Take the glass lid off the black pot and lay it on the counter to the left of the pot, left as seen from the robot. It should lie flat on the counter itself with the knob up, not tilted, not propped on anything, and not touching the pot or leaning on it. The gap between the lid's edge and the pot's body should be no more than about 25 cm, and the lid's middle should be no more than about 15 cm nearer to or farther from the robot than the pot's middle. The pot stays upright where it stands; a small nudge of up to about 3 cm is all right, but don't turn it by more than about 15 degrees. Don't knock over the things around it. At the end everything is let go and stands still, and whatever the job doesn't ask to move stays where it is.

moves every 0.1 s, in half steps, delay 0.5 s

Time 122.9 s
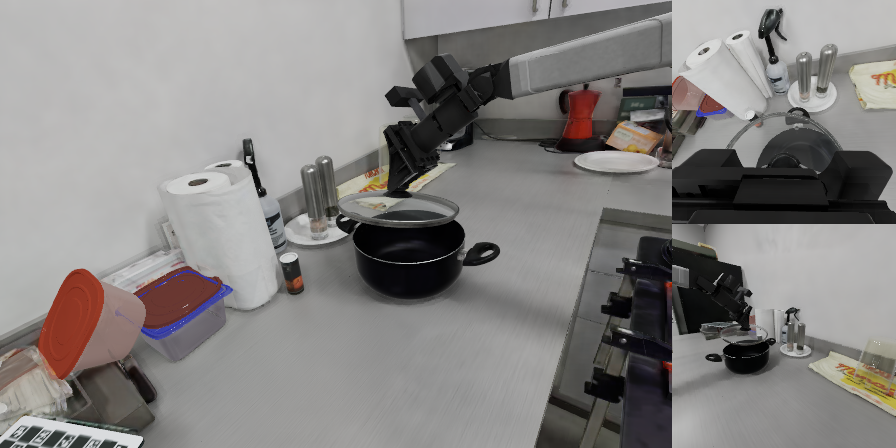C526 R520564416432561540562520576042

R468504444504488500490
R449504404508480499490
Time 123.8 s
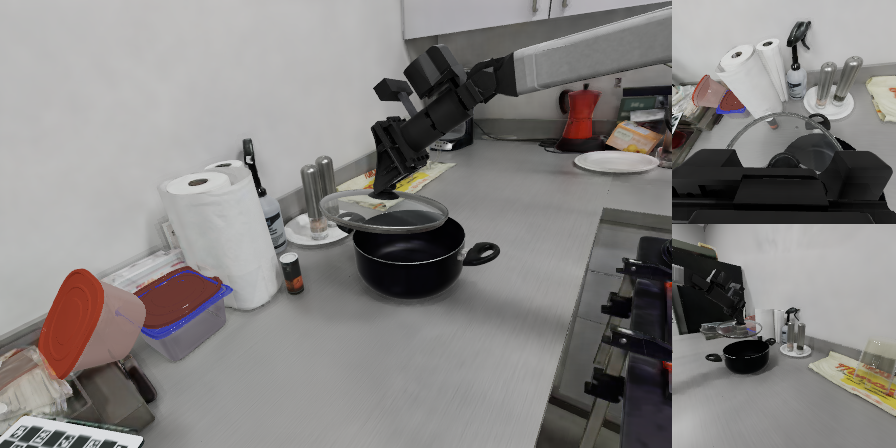C526 R510559401425557535553518583042

R445582399517480488490
R443608403518478486490
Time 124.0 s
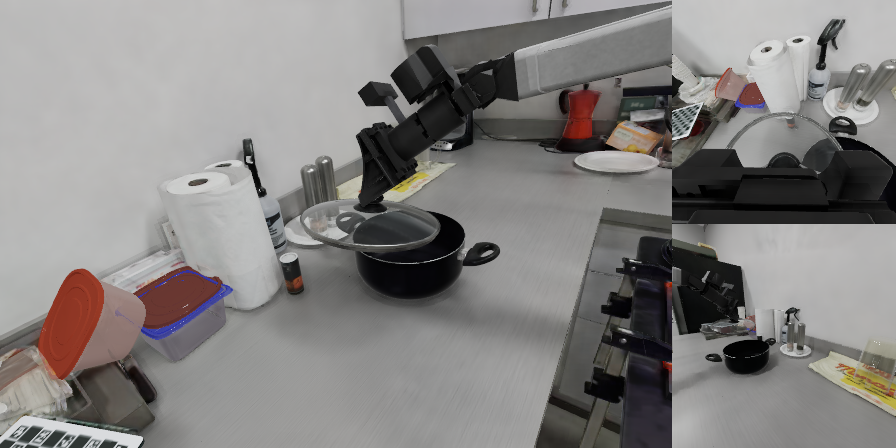C526 R502558387422556528544516589042

R452656428516484484490
R466706450513488475490
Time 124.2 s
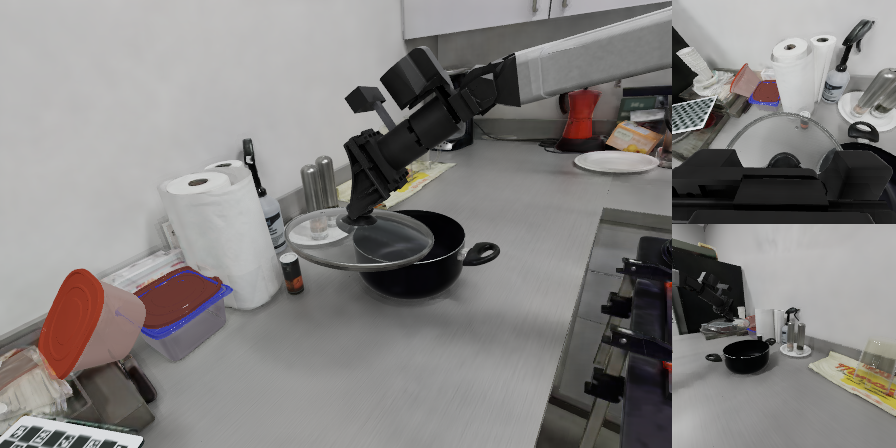C526 R497558377420555524537513592042

R490734481509498471490
R510750499506502466490
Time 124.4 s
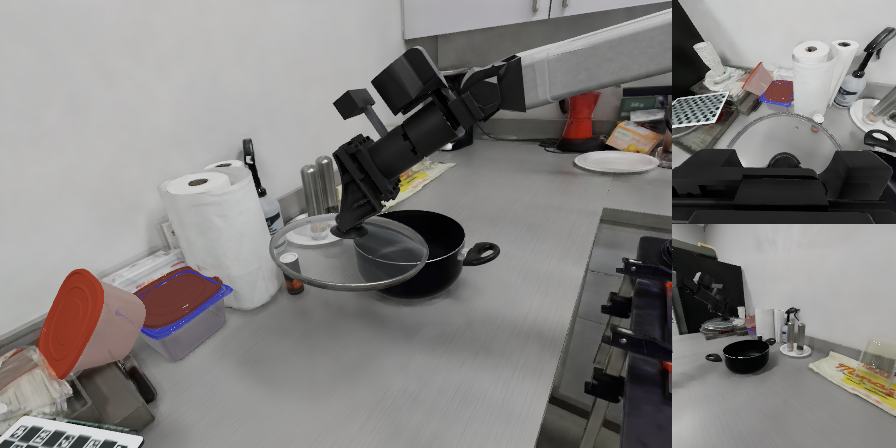C526 R492557366418553521530509595042

R521734512504506464490
R525708513502506464490
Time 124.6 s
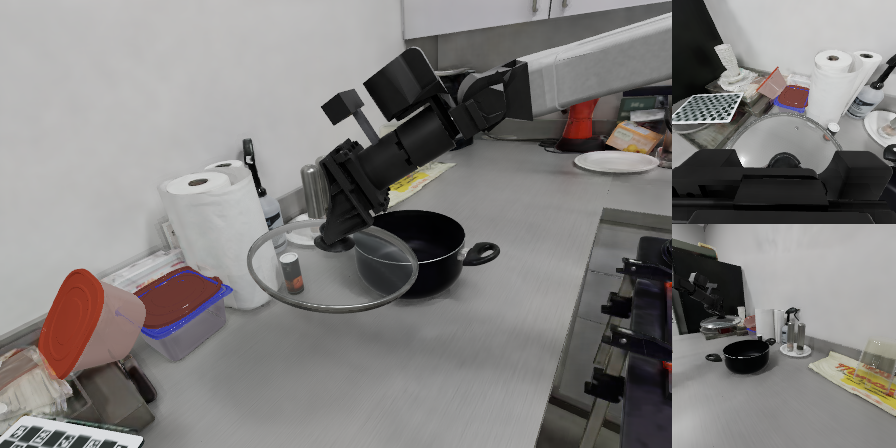C526 R486556356414549517522506597042

R525674511502504468490
R521648508503504474490
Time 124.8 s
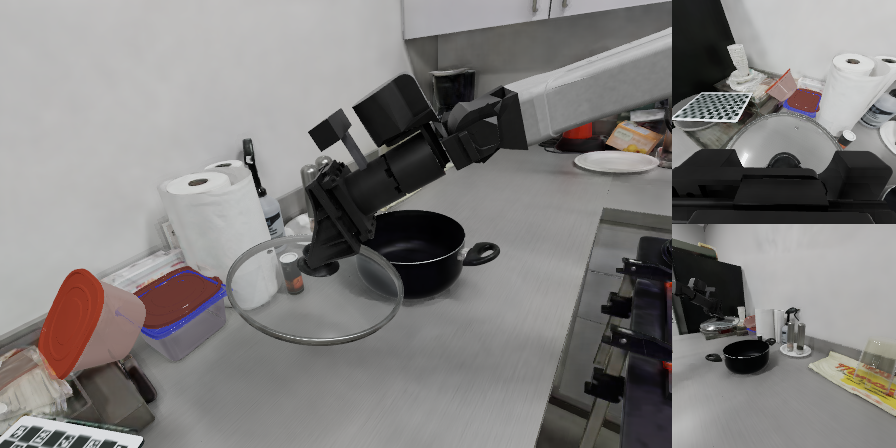C526 R481563350412546514517504598042

R521632508503502476490
R521624508503502478490
